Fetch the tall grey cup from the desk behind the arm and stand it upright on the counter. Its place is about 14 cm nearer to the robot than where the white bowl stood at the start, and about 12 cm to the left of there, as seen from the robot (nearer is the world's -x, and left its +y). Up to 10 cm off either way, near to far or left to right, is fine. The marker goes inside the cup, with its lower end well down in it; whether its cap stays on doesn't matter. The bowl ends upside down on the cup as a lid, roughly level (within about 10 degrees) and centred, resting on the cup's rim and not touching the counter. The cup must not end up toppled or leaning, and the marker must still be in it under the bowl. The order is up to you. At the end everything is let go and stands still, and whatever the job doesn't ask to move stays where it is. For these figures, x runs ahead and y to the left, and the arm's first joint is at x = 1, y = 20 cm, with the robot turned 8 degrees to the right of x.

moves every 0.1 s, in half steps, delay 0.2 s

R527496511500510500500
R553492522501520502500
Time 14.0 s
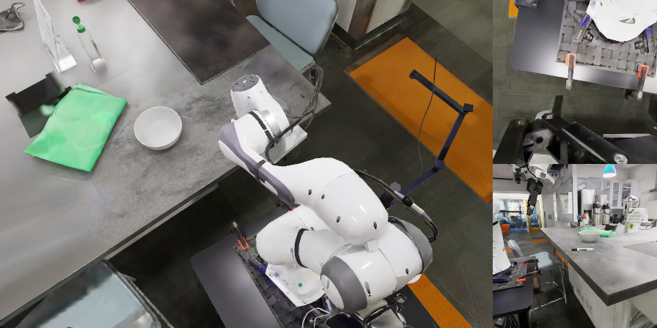C563 R516775382524595480425505434089e557692292

R580486533501528502500
R571486530501524502500
R573480533501524502500
R577478535501524502500
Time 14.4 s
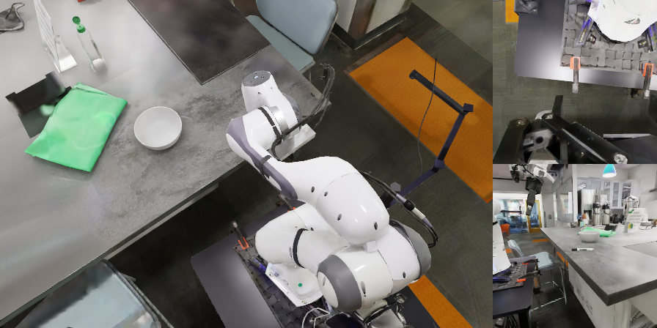C563 R522775384522595478419505441089e556692291

R587476540501528502500
R571480534498522501500
R574480535498524501500
R579480539497524499500
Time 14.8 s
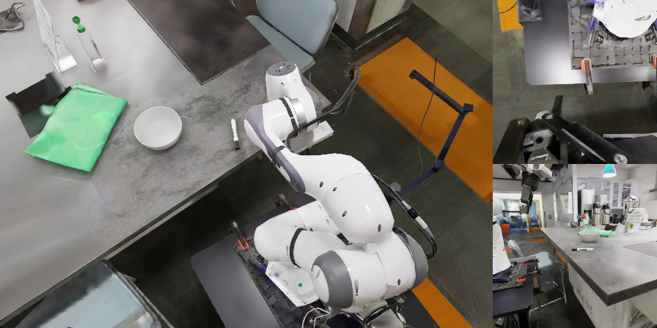C563 R531773387517596477413504451089e554692290

R591478543497528499500
R573482538497522499500
R576482538497524499500
R582482539499524498500
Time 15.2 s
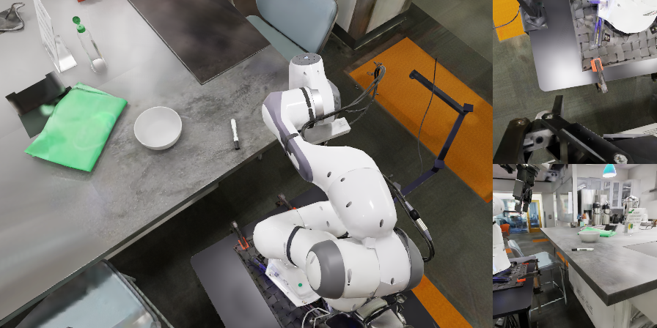C563 R543771392512596474406502465089e551690292

R593480541500528500500
R577484535500522500500
R582484532500526500500
R588482530499528498500
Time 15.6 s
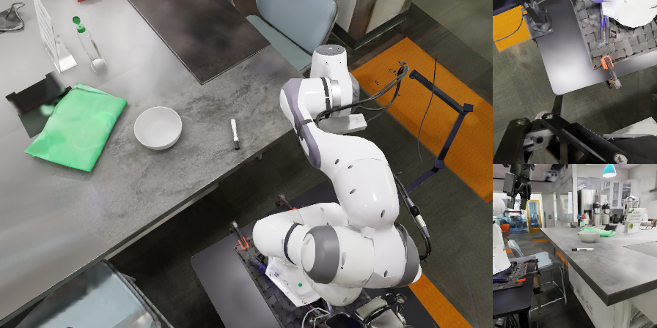C563 R552769395508596473403501476089e549687295

R598482528499532498500
R607480523500536500500
R609480516500538500500
R604480512499536498500
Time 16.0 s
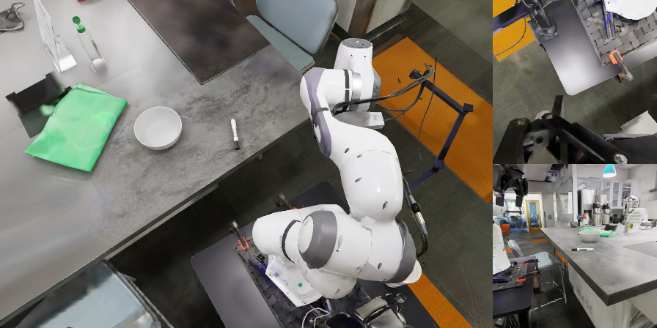C563 R563768398502596472401499490089e547685299

R602480501499538498500
R600480495497540499500
R596482489497538499500
R594482478497538499500
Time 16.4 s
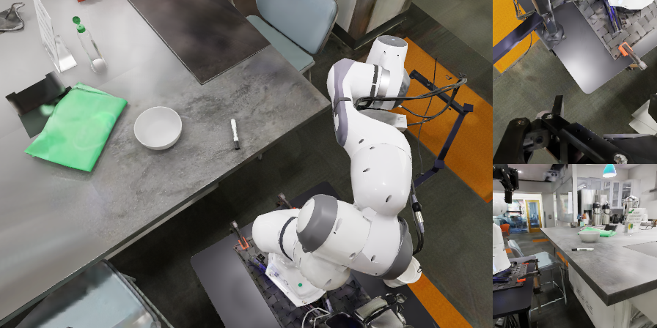C563 R579765398494596473401497510089e546683303

R591480470496538501500
R586480464496538501500
R585478455497538502500
R580478447495538503500
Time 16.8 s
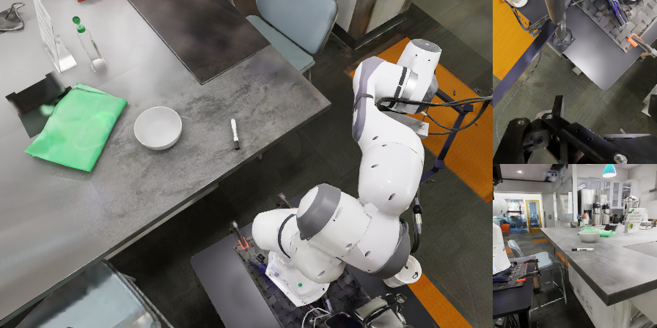C563 R593764395489596476404496528089e545682306

R579476442495538503500
R555480456495528503500
R553482453495528503500
R552484448495530503500
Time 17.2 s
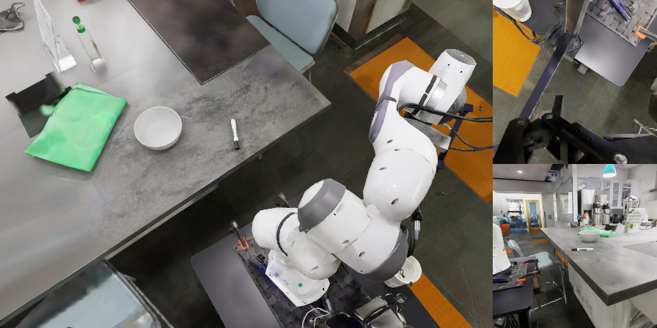C563 R605762387484596479411495544089e545682306

R561484437495534503500
R548486449495528503500
R546488443496530505500
R545492438494532506500
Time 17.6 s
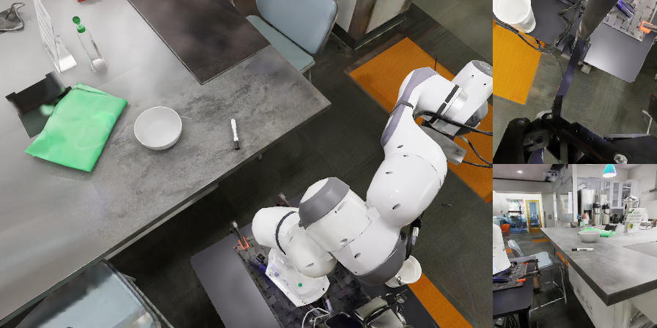C563 R613761379480596481418494556089e545682306

R550494431494536506500
R550500423497538507500
R546504421497540507500
R539506426497538507500
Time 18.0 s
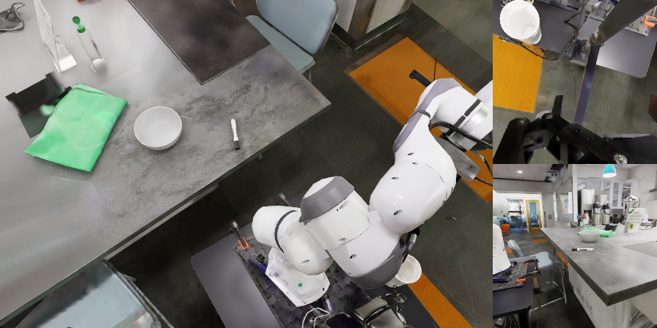C563 R620762370476596484427493568089e544682305

R533514427497540507493
R529520428499542506493
R524522436499540506495
R520530436501540504492
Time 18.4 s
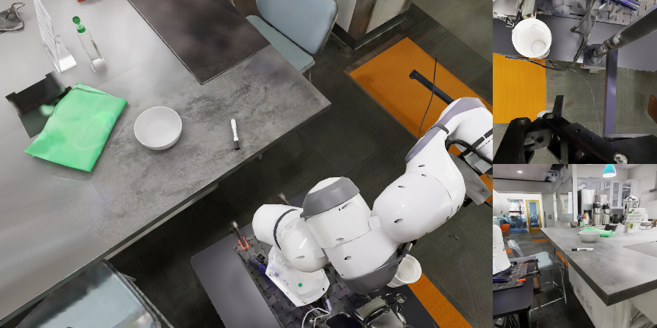C563 R626765357471595488441492580085e544683304

R517538436502540503492
R513544436502540503493
R504554437502540503491
R497558437502540503491
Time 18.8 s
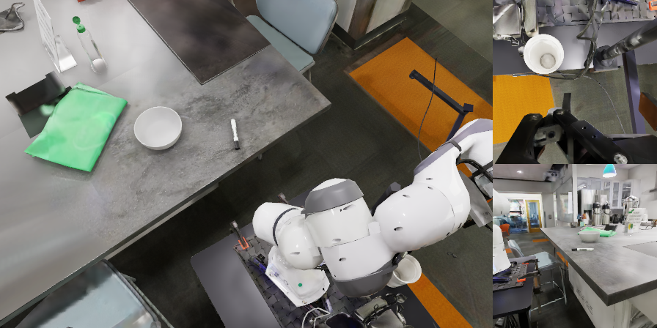C563 R629769345467594493457492590074e543683303

R492562438502540503493
R494546458503530501500
R492548460503528501492
R491550458503530501492
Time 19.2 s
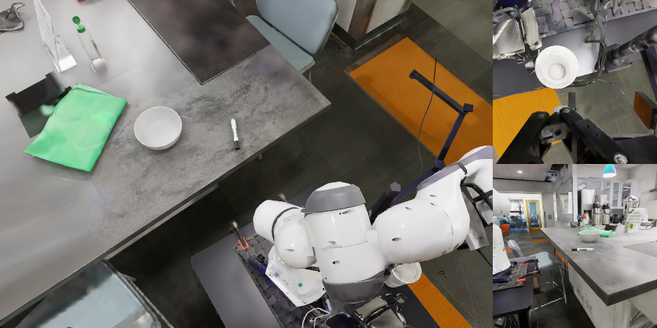C563 R628777333465594499474491596065e541683301

R487560448501534502493
R488548457503528501500
R488550453501528502492
R488554450501530502491
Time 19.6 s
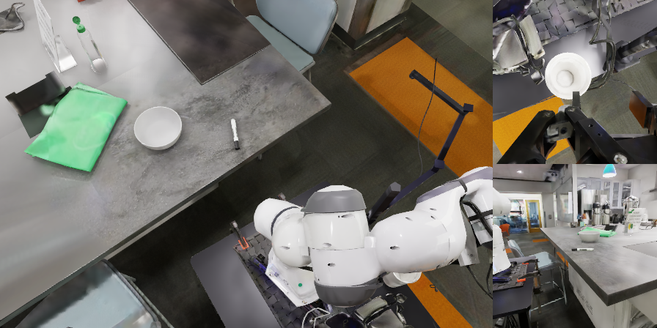C563 R627784326464593505487490599057e539684299

R488558446501532502493
R490550453500526500500
R491544458500524500492
R493538464498522501492
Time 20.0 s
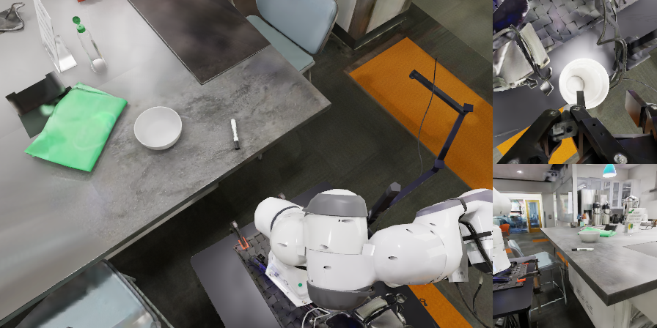C563 R625791319463593510499489599048e538684298

R495536467497520499493
R497532471497518499500
R498528475497516499500
R498524479497512499500
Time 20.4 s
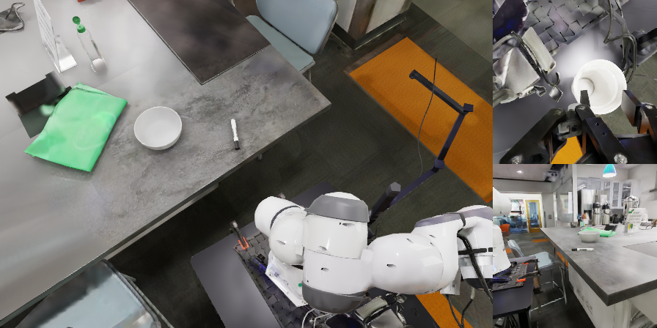C563 R623796313464592514509488599040e537685297

R499520481498512501500
R499518481498510501500
R501518483498510501500
R500518486497510499500
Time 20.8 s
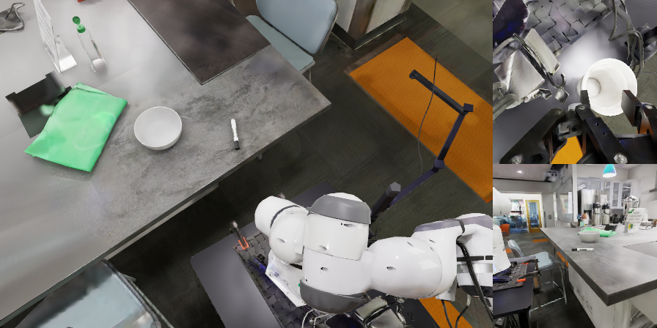C563 R622800310465592516515488598040e537685296

R502514492497508499500
R504512495497508499500
R503508498497506499500
R503506498
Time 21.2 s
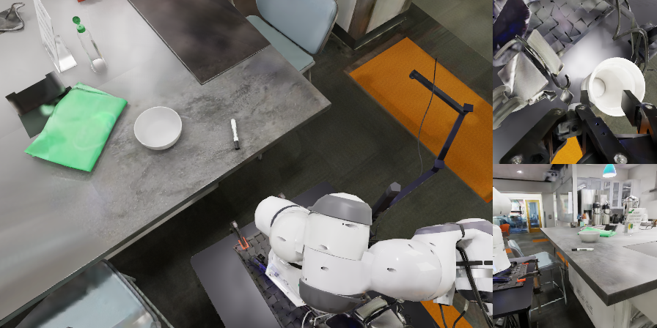C563 R621801307465592517518489598040e537685296

R503506498
R503506498
R502504499
hold
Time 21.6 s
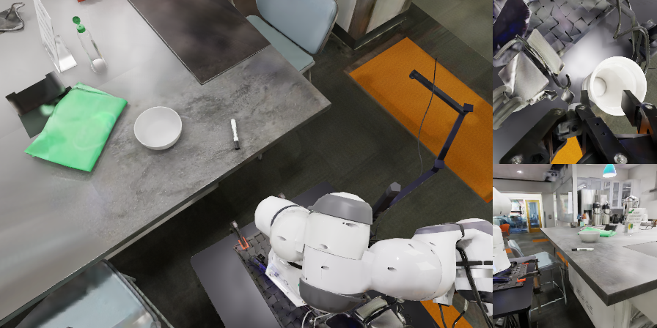C563 R621802307465592517519489598040e537685297

hold
hold
hold
R496530505
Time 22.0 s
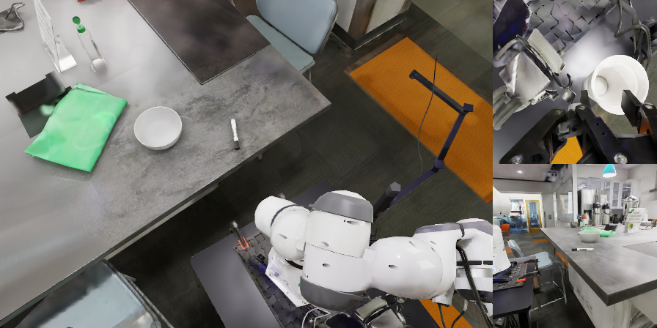C563 R622802307466592517520490597040e538684298

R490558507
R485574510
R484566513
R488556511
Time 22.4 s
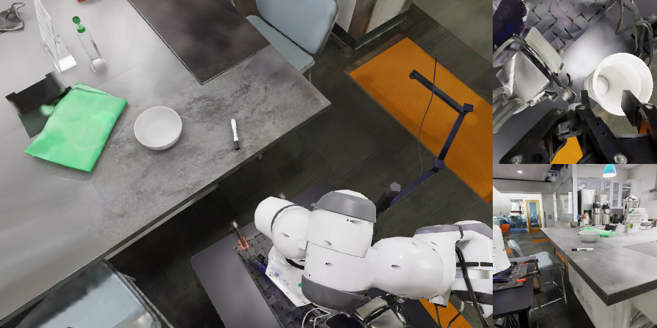C563 R621807307466593518522490597040e539684298

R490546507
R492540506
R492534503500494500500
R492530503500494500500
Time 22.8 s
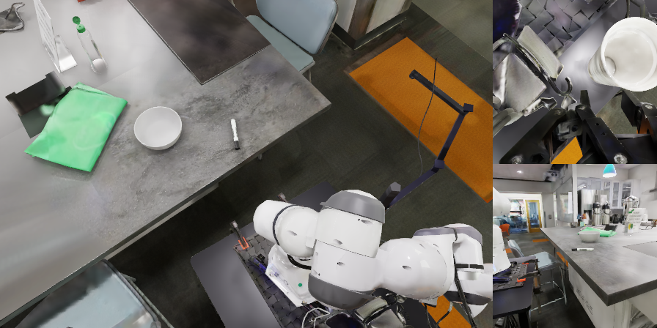C563 R619816309466592518523489597040e543685298

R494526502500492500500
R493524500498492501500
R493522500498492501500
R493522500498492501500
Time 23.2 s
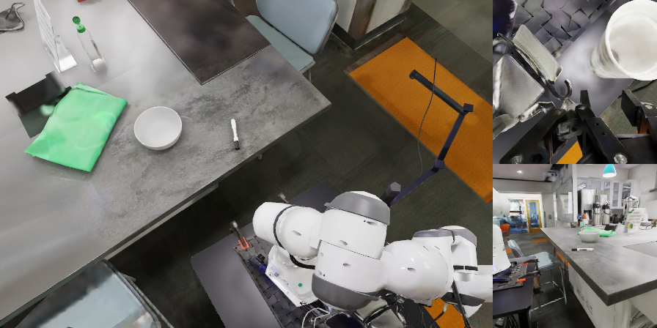C563 R618820309466592519524489597040e545685298

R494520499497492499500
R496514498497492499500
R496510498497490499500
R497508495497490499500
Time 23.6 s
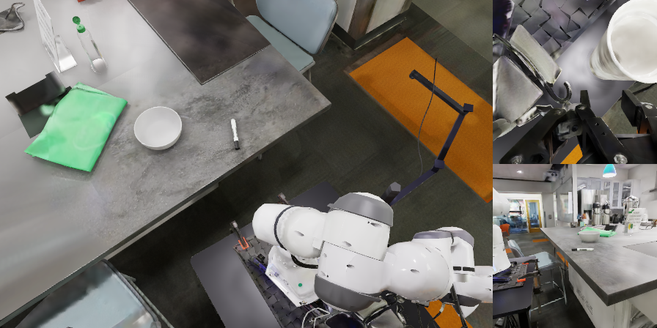C563 R617822310466592520524488596040e546686297

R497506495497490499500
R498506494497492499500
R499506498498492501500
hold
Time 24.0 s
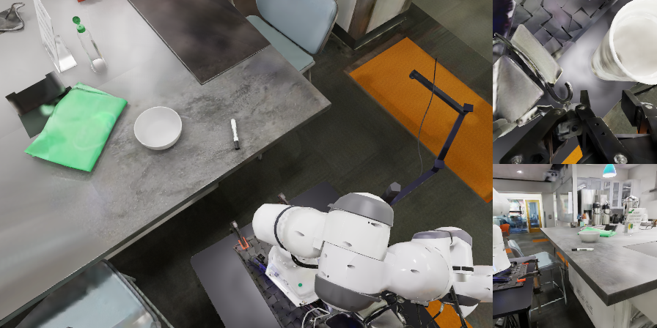C563 R617823309466592518523489597040e546686297

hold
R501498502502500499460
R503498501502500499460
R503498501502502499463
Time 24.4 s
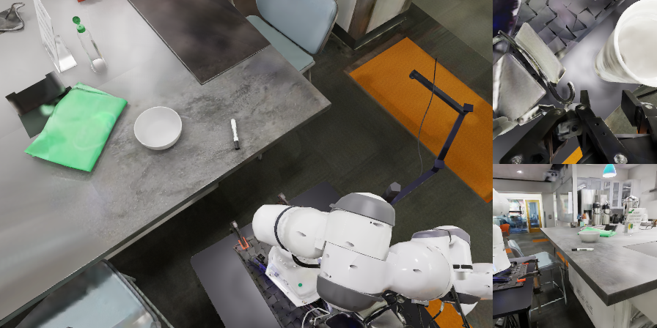C563 R616824309465592516520491598039e547686297

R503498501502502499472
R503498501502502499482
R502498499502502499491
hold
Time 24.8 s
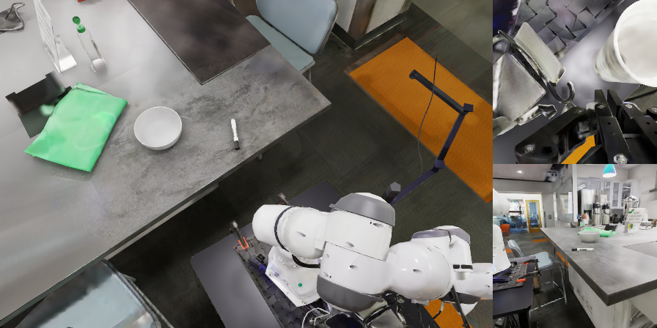C563 R617824309465592516520490598005e547686297

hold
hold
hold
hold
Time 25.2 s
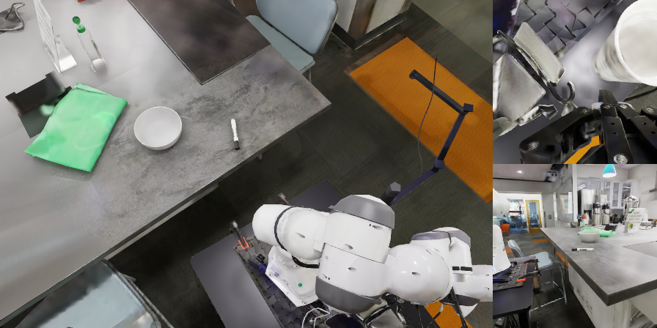C563 R617824309465592517521490597000e546686296

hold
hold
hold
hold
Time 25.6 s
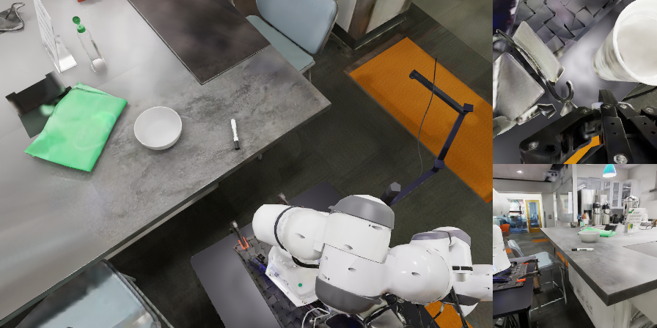C563 R617824309466592517520489597000e546686296

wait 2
R488456503501498504517
R480414506502498506517
R449422517502498511534
R427450527503500512525
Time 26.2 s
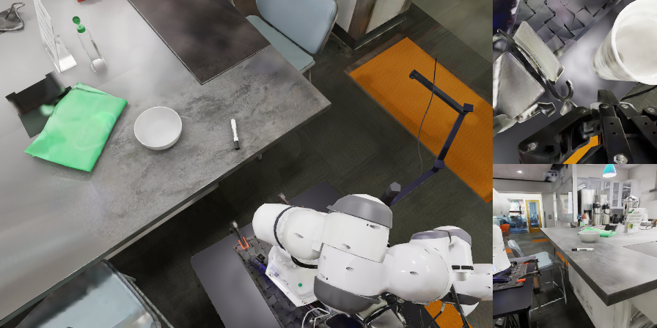C563 R617821309466592517520490597007e544686297

R416482537505502511516
R427516539507502510507
R445534532507504507500
R461540524503504505500
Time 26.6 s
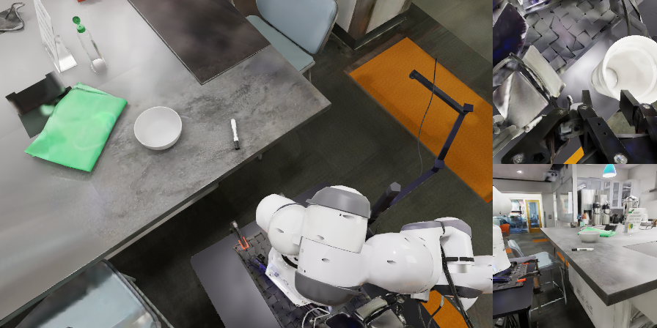C563 R611812310463592515518492598037e536683300

R475542517
R482536512
R484534508
R487532506
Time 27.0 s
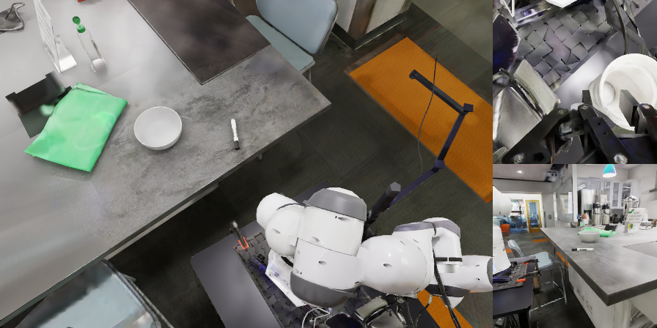C563 R605817314461590518519489598036e534684299

R487532506
R486532504
R486532504
R488530503
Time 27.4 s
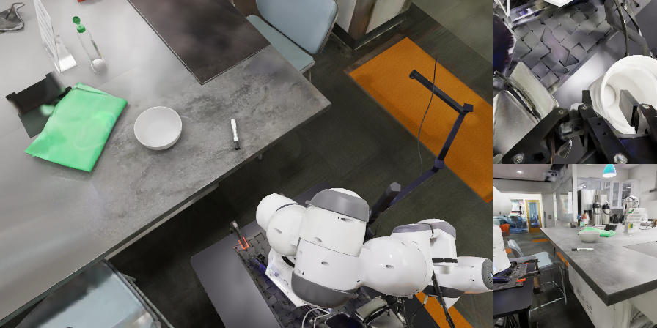C563 R603819314462590518520489597036e535684299

R489524502
R491518501
R494514502
R494514502
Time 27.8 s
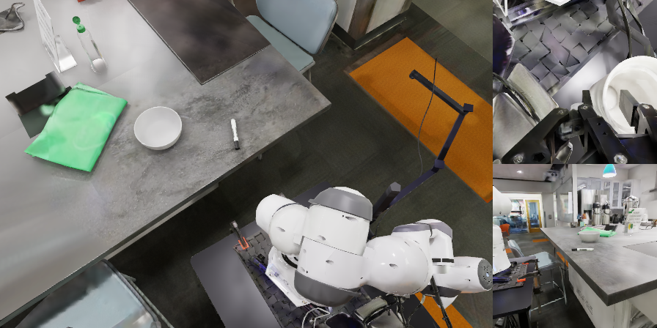C563 R603822315461590518520489597036e536684299

R494514502
R494512502
R495508503
R497502502
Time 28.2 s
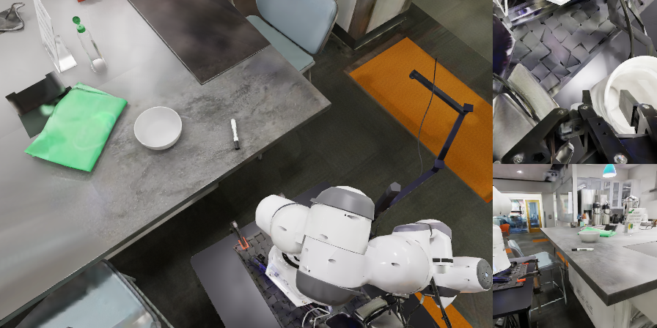C563 R602823314461590518520490597036e537683300

R499500503503500501464
R501498504503500501464
R502498503503500501467
R501498502502500499477
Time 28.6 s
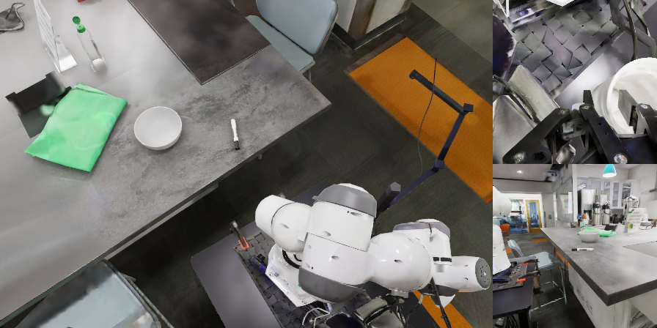C563 R602824314460590517520491598034e538683301

R503498501502500499486
R502498499502500499495
R502498499502500499495
R502498499502500499495
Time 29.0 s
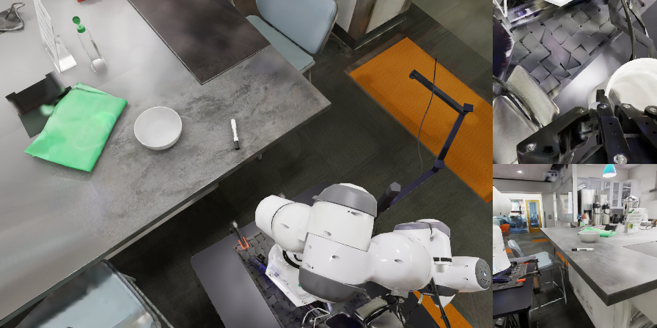C563 R602824315460590518520490597006e538683301

hold
hold
hold
hold
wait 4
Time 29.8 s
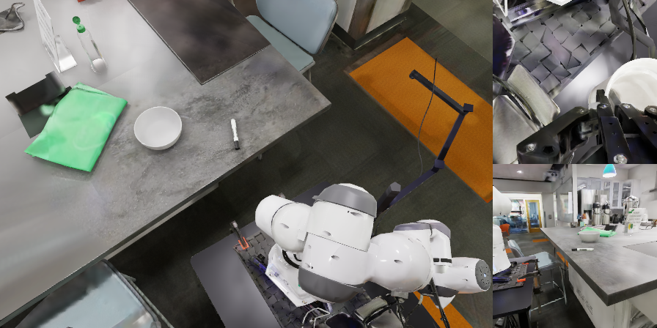C563 R602824314461590518520489597006e538683301

hold
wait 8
R505450497
R510402493
R518360495
